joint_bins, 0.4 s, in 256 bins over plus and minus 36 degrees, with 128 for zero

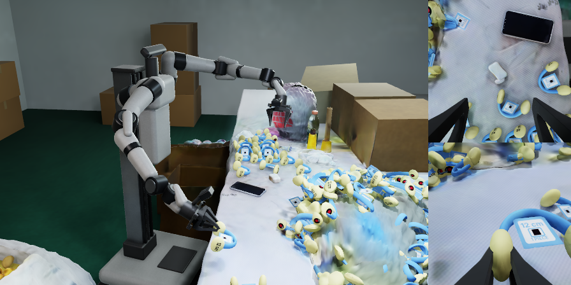R joints -24 72 -38 -65 70 -11 -27, 509 -548 120, 88 11 -47, 14 -99 3, 13. L joints -72 34 -54 -73 10 24 -80, 559 123 284, 0 -36 -93, -100 0 0, 63. Camera 881 -1586 820, -33 88 -34, 94 35 0

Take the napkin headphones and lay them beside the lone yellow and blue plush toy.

137 97 146 161 105 121 119 21 128 128 128 128 128 128 128 180
